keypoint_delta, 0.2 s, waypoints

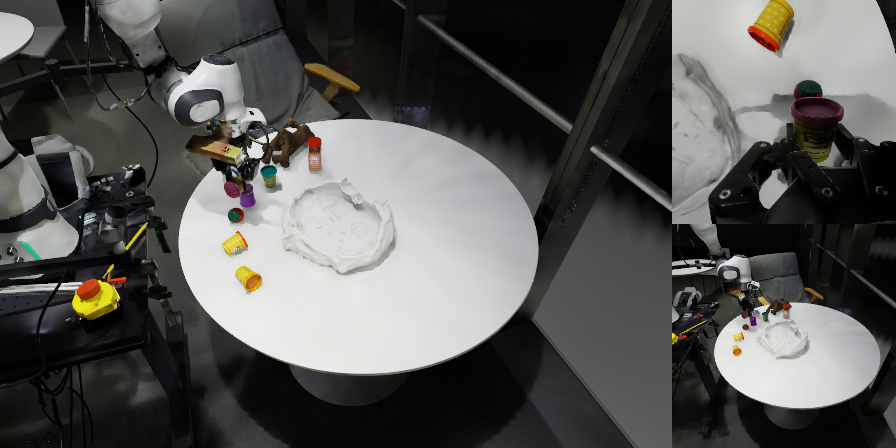R -265 780 948, -3 100 -2, -93 -2 38, 42. Camera 901, 0 70 71, 100 0 0

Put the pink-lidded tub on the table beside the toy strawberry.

R430522524471499524543501489
